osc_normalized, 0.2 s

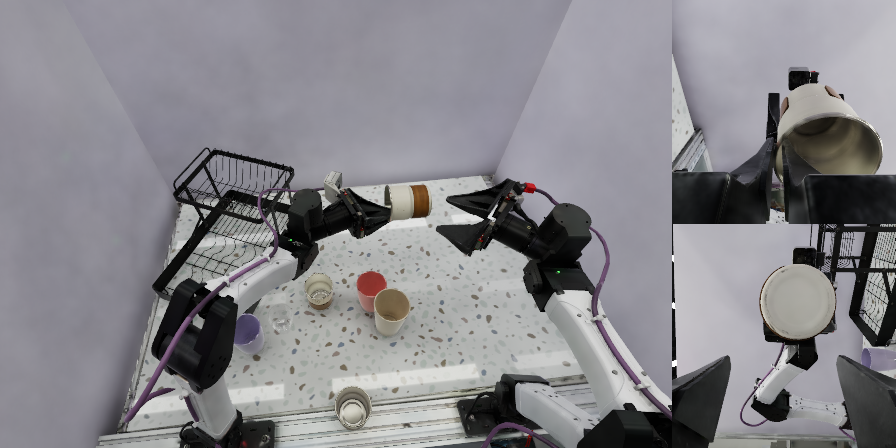R 300 -189 369, 71 71 2, 3 0 -100, 88. L 357 -87 321, 34 -94 0, 0 0 100, 7. Camera -108 56 873, 63 -3 -78, -9 -100 -3

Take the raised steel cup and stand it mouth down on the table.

[0.000, 0.000, 0.000, 0.000, 0.000, 0.000, -1.00, 0.002, 0.002, 0.003, 0.000, 0.000, 0.000, 1.00]
